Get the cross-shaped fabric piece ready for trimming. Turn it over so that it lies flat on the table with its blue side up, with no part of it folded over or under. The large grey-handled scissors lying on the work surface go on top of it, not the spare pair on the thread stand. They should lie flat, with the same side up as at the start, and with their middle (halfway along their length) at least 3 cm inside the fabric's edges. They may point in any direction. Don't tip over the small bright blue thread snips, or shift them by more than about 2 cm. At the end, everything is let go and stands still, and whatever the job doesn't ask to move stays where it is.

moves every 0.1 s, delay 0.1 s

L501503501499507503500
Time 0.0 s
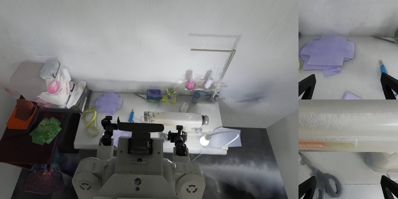C560 R561818364501562578600502496089e553800214 L441816390502535594600499498089e440807231

R502500500 L503508500498515507500
L501510501497519510500
L497510501497518510500
L499509501497518509494
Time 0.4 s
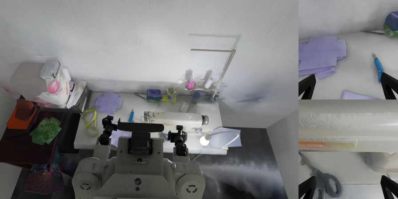C560 R561818364501562578600502496089e553800214 L443818390518537591598505479089e428806232

R501499501 L499509501498518509494
L499509502498519510494
L499509502498519510500
L500509502498519510500
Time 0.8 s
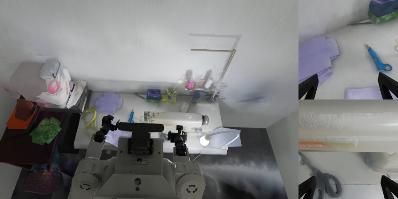C560 R561818364501562578600502496089e553800214 L444821391535543583588515455081e408803238

L500509501497518509500
L500509501497518509496
L500508502498519509495
L499508502498519510495
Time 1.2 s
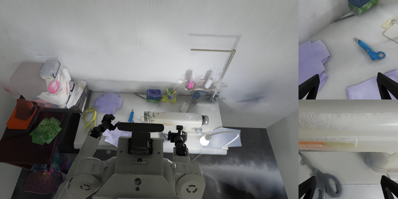C560 R561818364501562578600502496089e553800214 L446825391550550570571523433077e392799248

L498508503498518510500
L498508503498518509500
L499508503498518509500
L498507503498518509495
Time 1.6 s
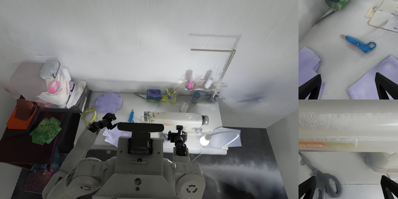C560 R561818364501562578600502496089e553800214 L447828392560559554548528417074e379793259

L498506503499518509495
L497506505499518509495
L497507504498518509500
L497506505498518509500
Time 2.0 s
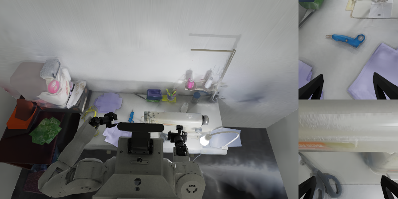C560 R561818364501562578600502496089e553800214 L448832392565567536521529407067e372788272

L497505505499517509500
L497505506499517509495
L498505505498518508495
L498505505498517508495
